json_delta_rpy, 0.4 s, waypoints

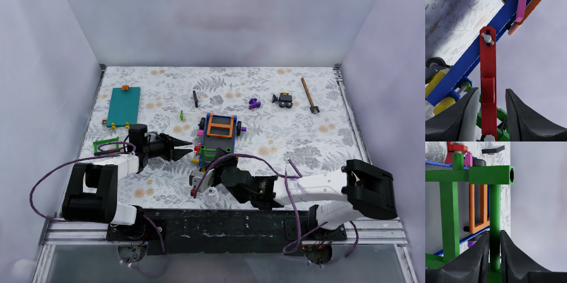R 211 25 168, 78 56 -29, 37 -4 93, 9. L 275 133 97, 46 -77 -45, 64 -6 77, 23. Camera -194 36 937, 50 1 -86, 0 -100 -1

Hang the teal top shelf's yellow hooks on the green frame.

{"right": {"position": {"x": 0.0, "y": -0.2, "z": 0.0}, "rotation": {"roll": 0.0, "pitch": 0.0, "yaw": -0.1}, "grip": 0.00}, "left": {"position": {"x": 0.6, "y": 12.2, "z": 8.3}, "rotation": {"roll": -0.6, "pitch": 0.4, "yaw": -0.8}}}
